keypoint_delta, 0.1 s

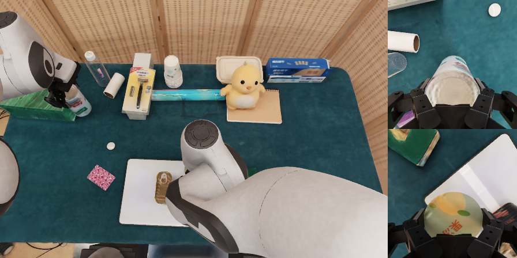R 21 770 160, 0 100 -2, -66 -1 -75, 79. L -413 718 406, 0 100 -1, -24 -1 -97, 63. Camera 856, 1 93 37, 100 -1 0

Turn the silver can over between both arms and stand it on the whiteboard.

R496493462469500478530502532 L500500500510500539490500461
